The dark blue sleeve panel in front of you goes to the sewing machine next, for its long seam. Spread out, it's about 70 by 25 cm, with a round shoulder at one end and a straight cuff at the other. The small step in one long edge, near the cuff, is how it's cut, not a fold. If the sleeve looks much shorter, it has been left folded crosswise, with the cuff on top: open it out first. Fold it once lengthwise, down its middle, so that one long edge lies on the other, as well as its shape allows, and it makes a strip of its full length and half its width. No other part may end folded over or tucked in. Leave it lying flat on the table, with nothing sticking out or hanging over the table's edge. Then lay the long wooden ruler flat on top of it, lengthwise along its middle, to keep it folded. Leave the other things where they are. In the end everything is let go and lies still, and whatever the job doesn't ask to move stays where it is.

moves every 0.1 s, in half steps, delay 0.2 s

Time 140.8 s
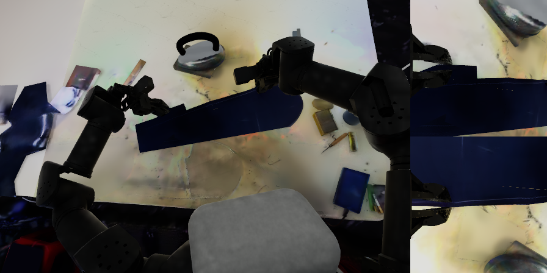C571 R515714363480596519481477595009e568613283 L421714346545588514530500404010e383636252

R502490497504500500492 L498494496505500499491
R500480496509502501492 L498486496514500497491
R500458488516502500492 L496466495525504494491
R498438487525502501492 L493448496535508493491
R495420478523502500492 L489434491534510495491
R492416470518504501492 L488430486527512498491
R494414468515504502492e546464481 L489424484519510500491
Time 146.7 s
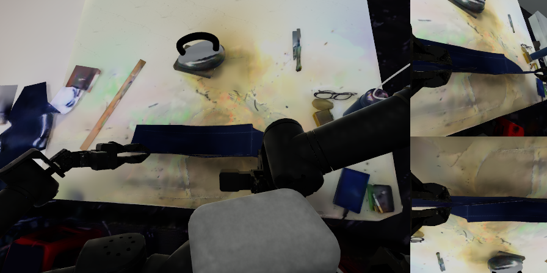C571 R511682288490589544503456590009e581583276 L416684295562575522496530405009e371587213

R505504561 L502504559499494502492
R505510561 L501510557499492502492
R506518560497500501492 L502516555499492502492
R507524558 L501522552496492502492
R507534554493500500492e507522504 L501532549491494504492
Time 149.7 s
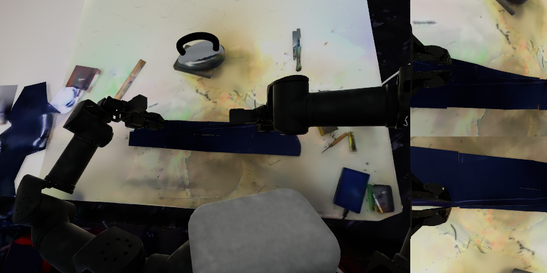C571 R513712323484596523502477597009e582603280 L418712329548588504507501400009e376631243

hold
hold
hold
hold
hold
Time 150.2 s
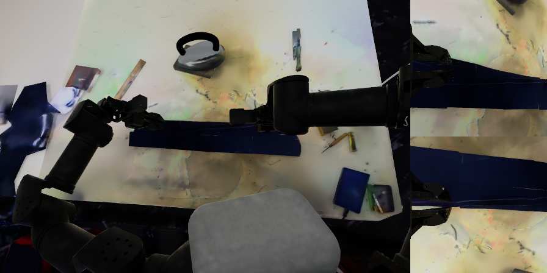C571 R513712323485596523502477597009e582603280 L418712329548588504507501400009e376631243

hold
hold
hold
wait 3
R500500500501500498518 L499500502500498500517
R500498500501500498518 L499500502500498500517
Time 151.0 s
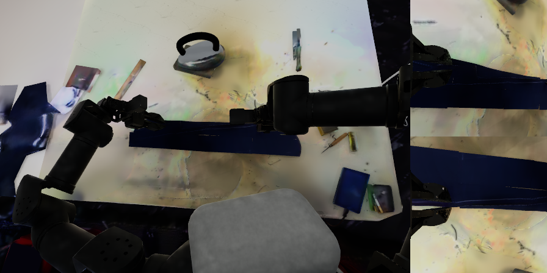C571 R514712324485596523503477597010e582603280 L418712329547588504507501400010e376631243

R497498498500500500514 L500498500500500500514
R486496496500498504506 L508496502501500498506
R488496497 L507496504
R496498500 L505496503
L503498502
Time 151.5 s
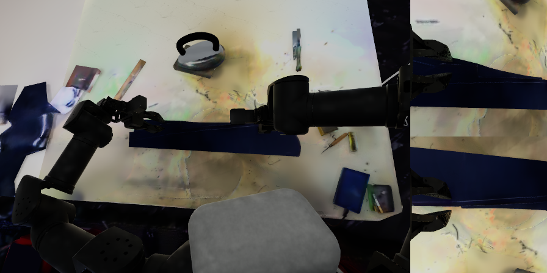C571 R514713324485596523503477597025e582603280 L417713328547588504508501400025e376631243

L503498502
L503498502
hold
hold
hold
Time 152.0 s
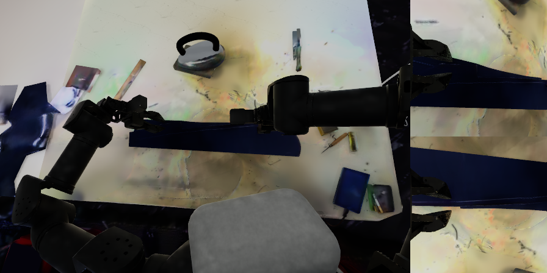C571 R514712324485596523503477597025e582603280 L417712328547588504508501400025e376631243

hold
hold
hold
hold
hold
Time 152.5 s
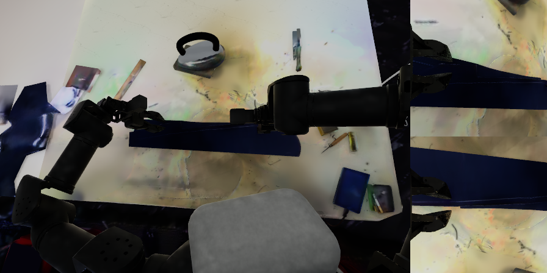C571 R514712324485596523503477597025e582603280 L417712329547588505508501400025e376631243

hold
hold
hold
hold
hold
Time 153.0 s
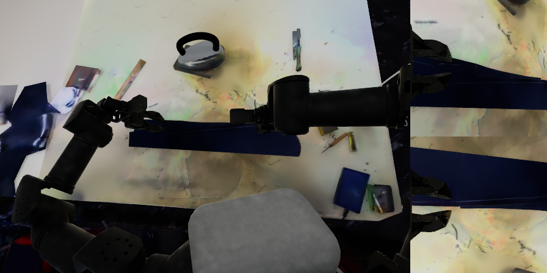C571 R514712324485596523503477597025e582603280 L417712329547588505508501400025e376631243

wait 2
R499488497 L496486500
R500476496 L491472499
R511454486499504502500 L461452507500490500505
R521440473499508502500 L437442516501478498505
R542436453499514506500 L405444534504462498515
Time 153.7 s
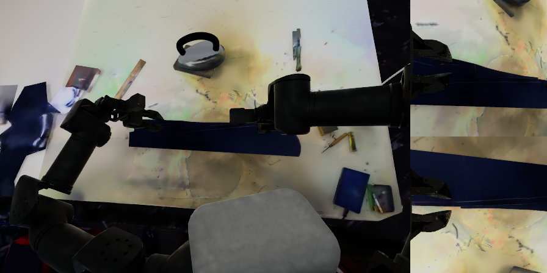C571 R514708322485596522504478597025e586600277 L415707329548588505510501401026e375628242

R557438436496518511500 L386454546505452499513
R570442430496520511500 L374462546505446499520
R567442431497520512500 L377466545504446498514
R568442429496520511500 L373484545504446498516
R567442431496520511500 L375496549505448496510
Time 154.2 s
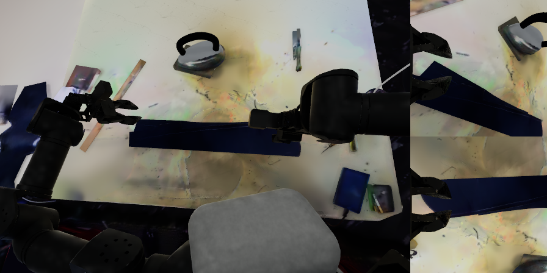C571 R529693306480595522521482596025e605595264 L389696340544585528549503413048e373623239

R566442432498520511500 L379520546503452495506
R569442432498522511500 L385534548503456495500
R560448438497518510500 L395544542502460497500e535550551
R553452448498516508500 L406542539504462498500e542544558
R536466463499512506500 L439530528503472495500
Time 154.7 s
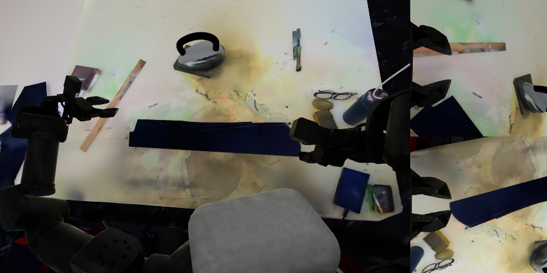C571 R546679288475594522540490591025e624595241 L359701352530583546580505440057e377627246

R523478481500508504500 L459518517502484497500
R511490490 L481506508501494498500
R504496498 L494504499
L498502496
L498504496
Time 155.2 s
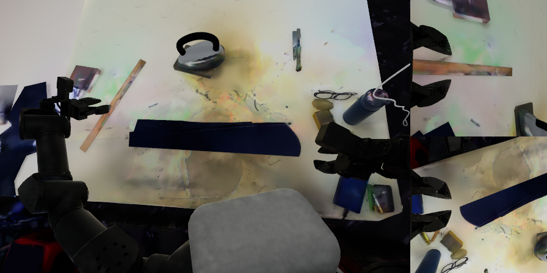C571 R551674282473594522546492589025e629597228 L350705356525582552588504452057e383632255

L498504496
hold
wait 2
L500510504
L501520510
L507532516500502500500
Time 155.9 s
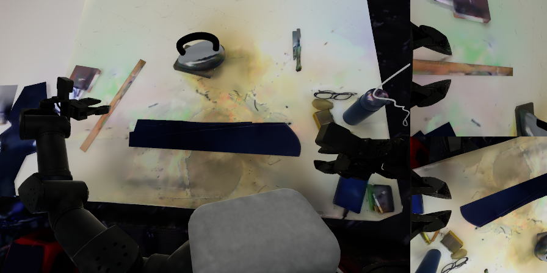C571 R551674282473594522546492589025e629597228 L349706356525582552587504452057e385632257

L506538517
L507530511502498501500e547494554
L505512503
hold
hold
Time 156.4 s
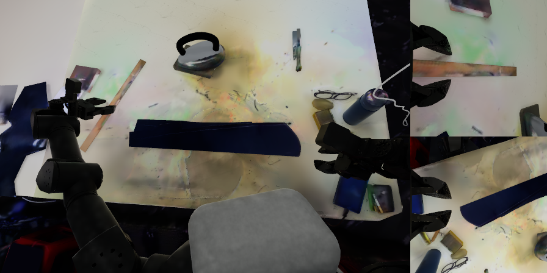C571 R551674282473594522546492589025e629597228 L351713359525582552587505451057e392632266

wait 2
L493502496
L491504492
L489510487500500500500
L489512487
L492514490
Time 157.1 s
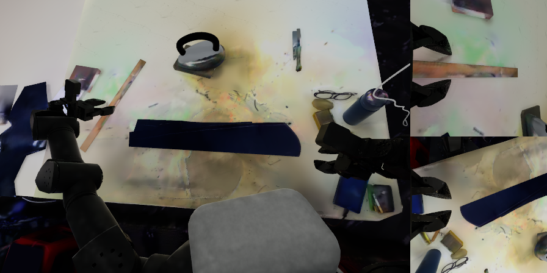C571 R551674282473594522546492589025e629597228 L349713358525582552587505451057e392632266

L494514494
L499508497499502497465
L501502498499502497465
L501502498498502496473
L499506497497502498486
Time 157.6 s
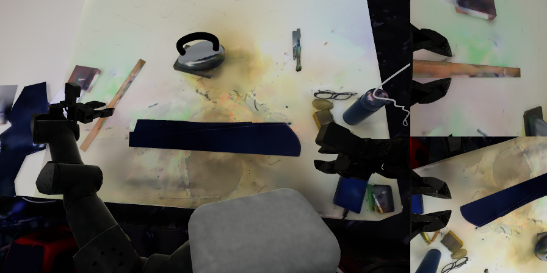C571 R551674282473594522546492589025e629597228 L349714357524581553587506451037e391633265

L499506497497502498486
L499506497497502498486
L499506497
L499506497
L499506497
L498504499
L498504499
L500504500
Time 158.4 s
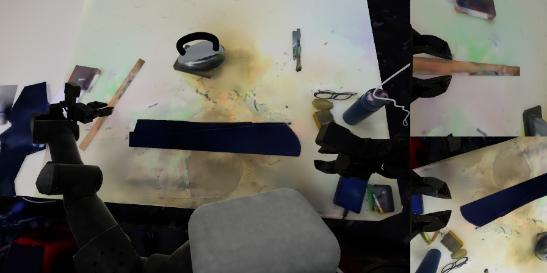C571 R551674282473594522546492589025e629597228 L349714357525581553587506451037e391633265

L500504500
L500492500500500500490
L500482500
L499460502
L500460504e446506430
L502450501504502505490e455494443
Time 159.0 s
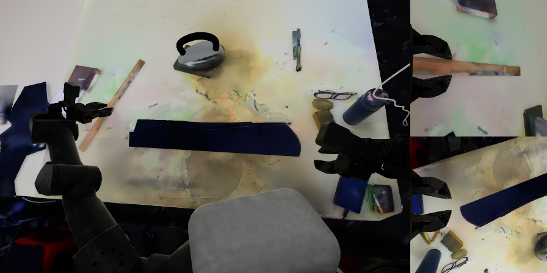C571 R551674282473594522546492589025e629597228 L348712356525582552588504452037e389633262

L503454507
L500456507
L501476505
L501486505
L503492507
